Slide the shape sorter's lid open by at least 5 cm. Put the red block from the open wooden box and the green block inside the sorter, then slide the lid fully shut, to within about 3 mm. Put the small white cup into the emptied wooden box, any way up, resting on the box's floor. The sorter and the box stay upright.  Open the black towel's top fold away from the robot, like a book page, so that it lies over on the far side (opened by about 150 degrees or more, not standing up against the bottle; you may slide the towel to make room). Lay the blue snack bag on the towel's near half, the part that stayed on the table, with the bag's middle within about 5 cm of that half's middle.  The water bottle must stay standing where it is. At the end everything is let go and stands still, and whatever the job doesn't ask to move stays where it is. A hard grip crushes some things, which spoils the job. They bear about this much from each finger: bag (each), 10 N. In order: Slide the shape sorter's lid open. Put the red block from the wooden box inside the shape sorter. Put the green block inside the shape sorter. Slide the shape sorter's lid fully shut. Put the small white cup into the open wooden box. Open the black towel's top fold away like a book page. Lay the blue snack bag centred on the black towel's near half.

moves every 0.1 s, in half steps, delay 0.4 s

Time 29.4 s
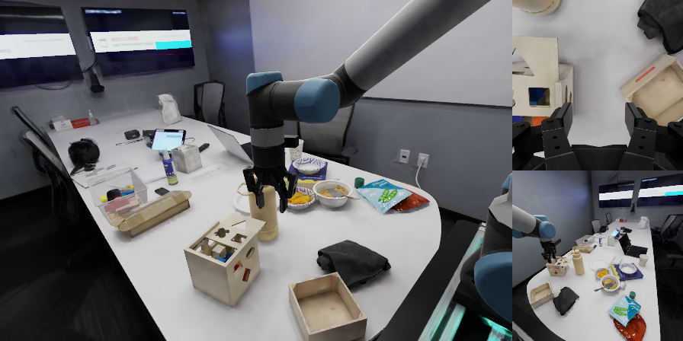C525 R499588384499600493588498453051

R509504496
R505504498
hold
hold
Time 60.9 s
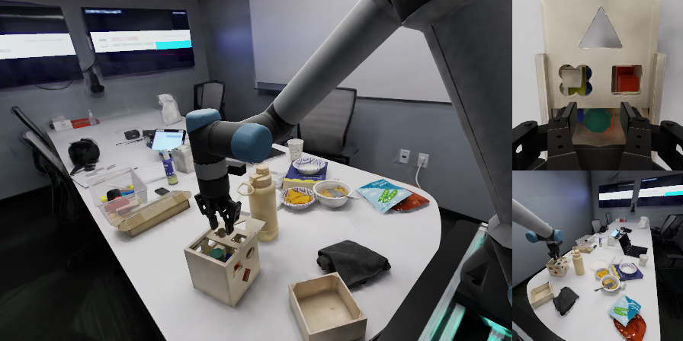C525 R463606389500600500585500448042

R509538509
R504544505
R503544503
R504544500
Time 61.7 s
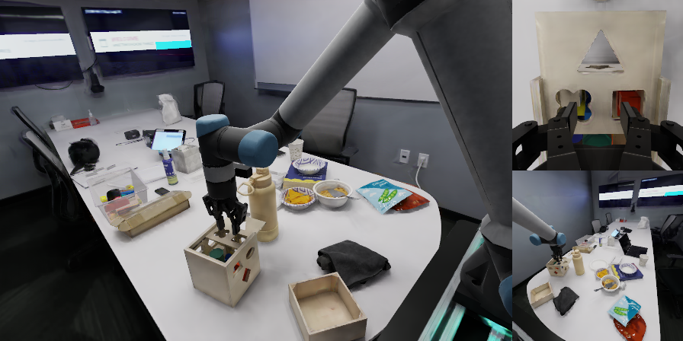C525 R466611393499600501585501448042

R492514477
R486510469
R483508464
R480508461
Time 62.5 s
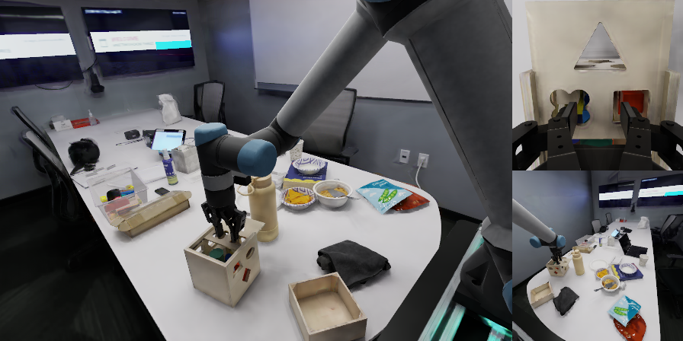C525 R464614390499600501585501448042

R478506457
R477506455
R478506457
R482508464
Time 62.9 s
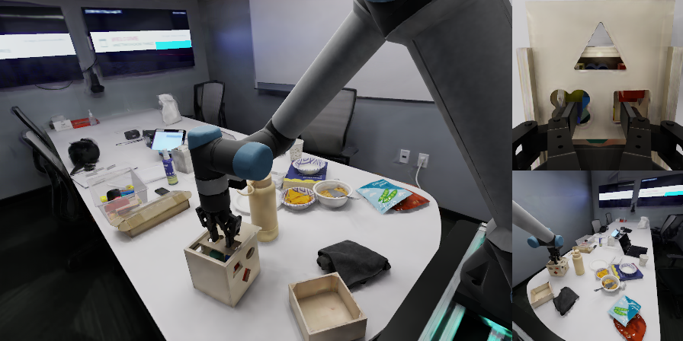C525 R461615386499600501585501448042

R485508472
R487508477
R491508480
R493506485
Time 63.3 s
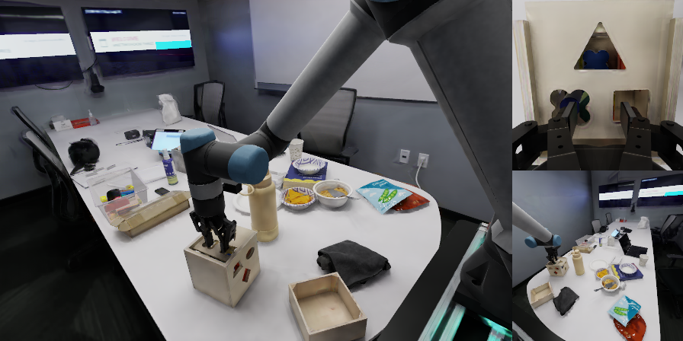C525 R458614381499600501585501448042

R498506490
R499494494
R501484497
R502472499
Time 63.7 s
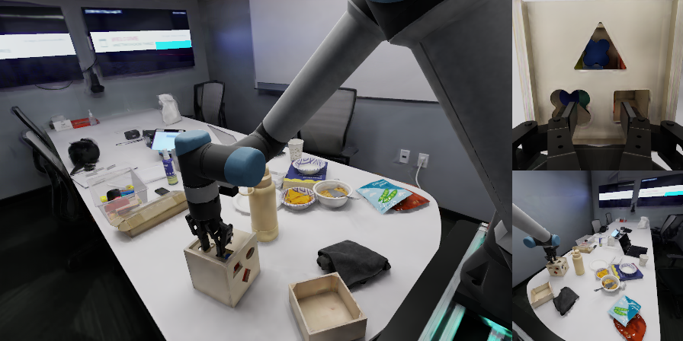C525 R457615378499600501585501448042

R503462501
R503466501
R501462502499500498517
R501460502500500500517
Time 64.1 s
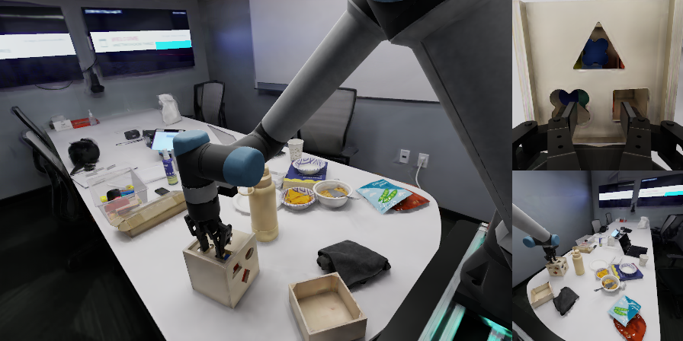C525 R456614377500600501585501448042

R501456502500500500517
R501466502500500500517
R501476502
R501486502
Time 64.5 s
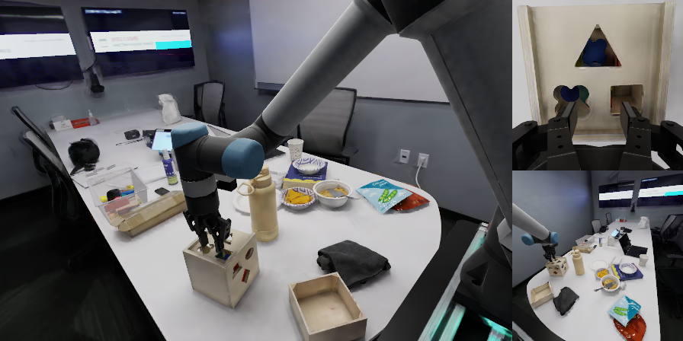C525 R457610377500600500585500448042

R501492502
R501496502
hold
hold
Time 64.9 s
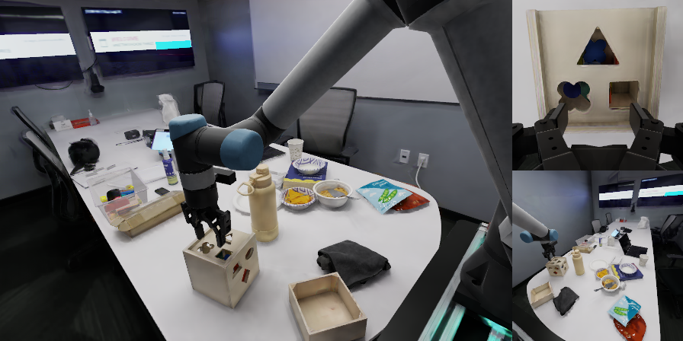C525 R457606377500600500585500448059

hold
hold
R507490515497502499500
R529460550493504499500
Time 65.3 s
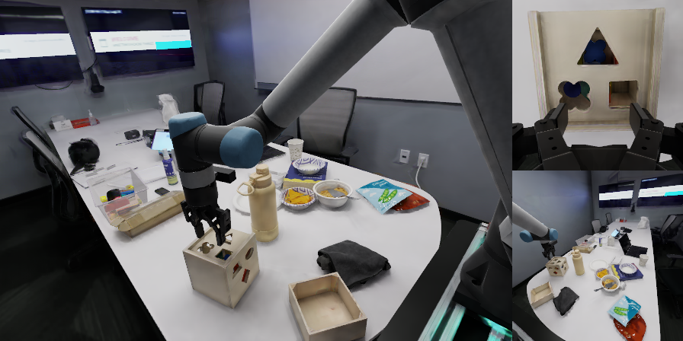C525 R457605378500600500585500448059

R565418595484510499500
R610372641477516497500
R653332668469520499500
R630360636474516501500
R652346631473518503500
R660344616472520506500
R662346600473520508500
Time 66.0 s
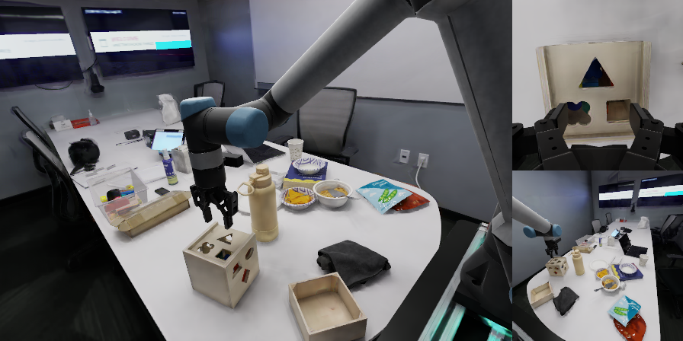C525 R463596388501600495583496445059

R638370576477518508500
R597410548485512507500
R558446526491508504500
R530472513495504502500
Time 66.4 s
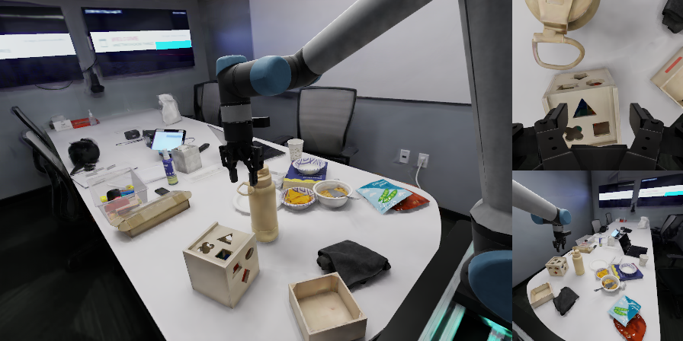C525 R482577405499599483579490439059

R513486505
R505494502
hold
hold
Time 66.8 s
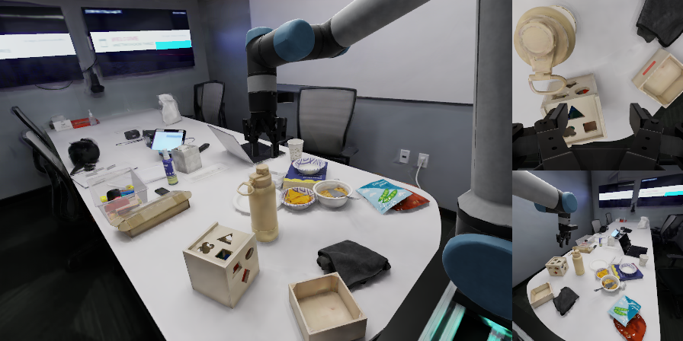C525 R495565412495597476575488436059

R503506512
R510520546495504502500
R528540599488512508500
R554568662480520514500
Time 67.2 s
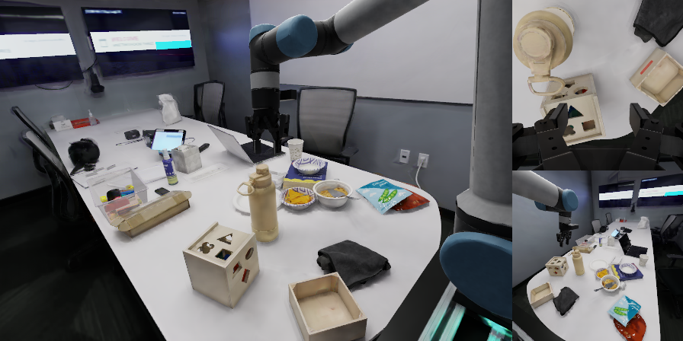C525 R496563413495597475575487435059

R589598723474528521500
R580586690478524519500
R617610724476530524500
R595586665482522519500
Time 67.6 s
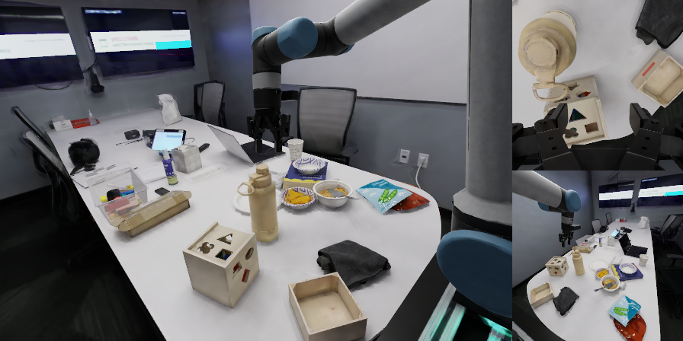C525 R498565418493596473574487434059

R639612703479530527500
R612590654486522522500
R666620690483532530500
R633596644487524524500
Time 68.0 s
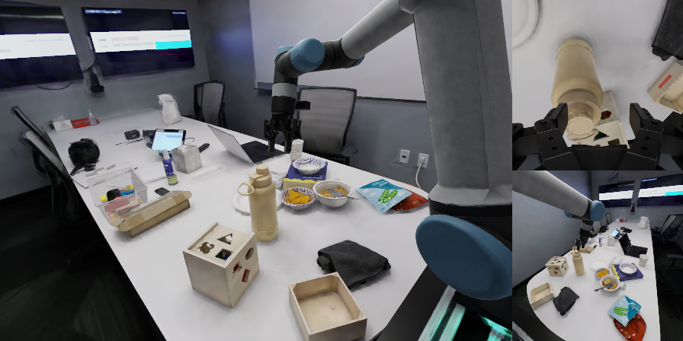C525 R508575443482592465568486428059

R689626673488534532500
R651602629491526524500
R705630651493534532500
R661602611494526525500
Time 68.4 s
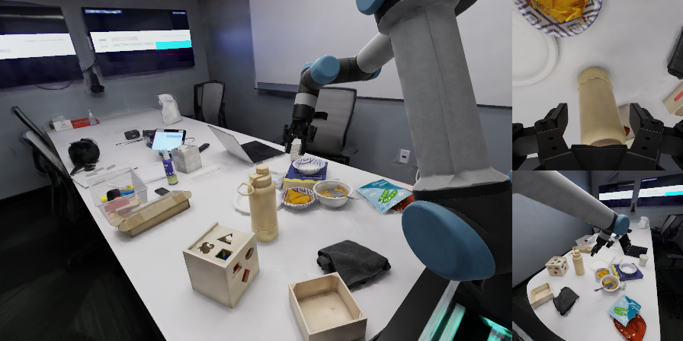C525 R523586464468587462561488421059

R707626621494534531500
R661600587496526524500
R697618590497532528500
R711626582500534529500
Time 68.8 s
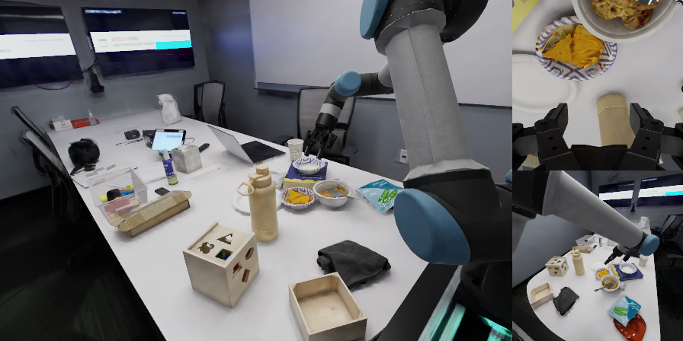C525 R543599483454581463552491415059

R671602561501528522500
R664598551501526522500
R625578533501520517500
R586558520501514511500
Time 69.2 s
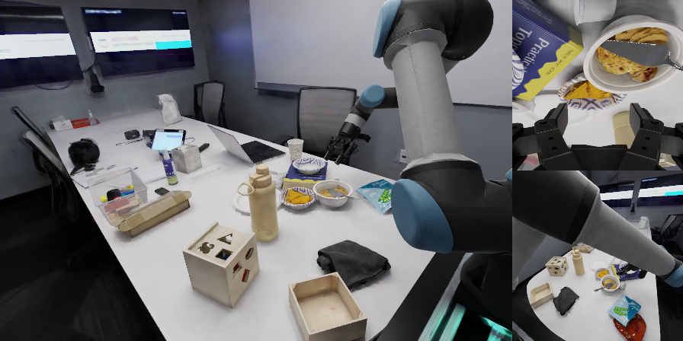C525 R566611496440574469541495409059

R553540511501508506500
R526526504
R511518499
R504514498
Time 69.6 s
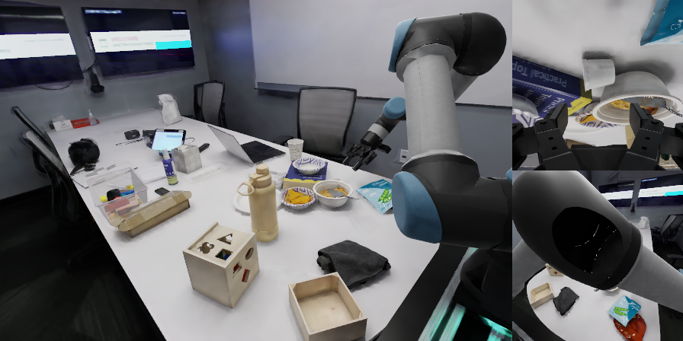C525 R586622503431569477531499405059

R501512497
R499510498
R499508498
R497504499
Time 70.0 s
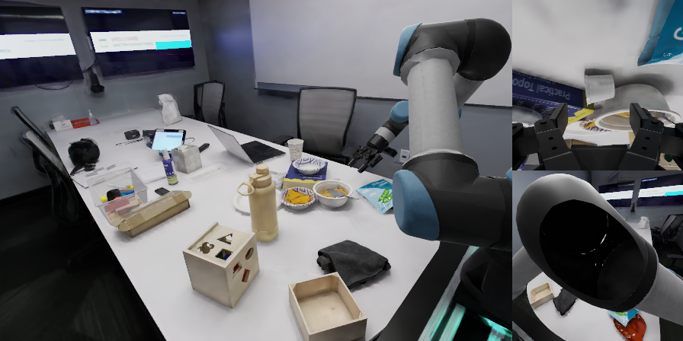C525 R591625504429567479529500404059

hold
hold
hold
hold
